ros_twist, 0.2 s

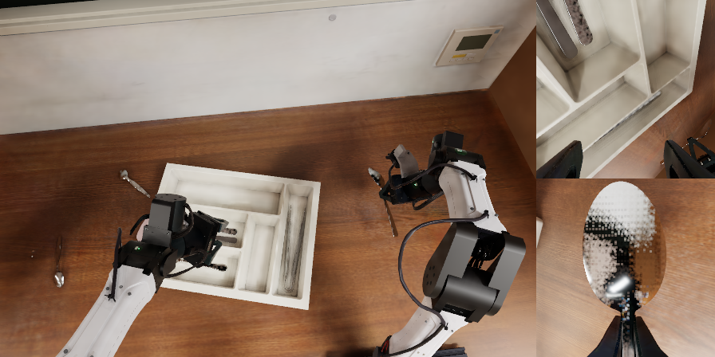R 392 -333 97, 23 41 -88, 16 -91 -38, 8. L 318 79 147, 35 -53 -77, 70 -40 60, 51. Camera 59 -16 917, 45 -3 -89, -10 -99 -2

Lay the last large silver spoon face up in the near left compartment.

right_twist: {linear: {x: -0.008, y: 0.134, z: 0.041}, angular: {x: 0.63, y: 0.11, z: -0.16}}
right_gripper: {position: 0.000}
left_twist: {linear: {x: 0.013, y: -0.041, z: 0.032}, angular: {x: -0.41, y: -0.17, z: -0.27}}
left_gripper: {position: 0.051}
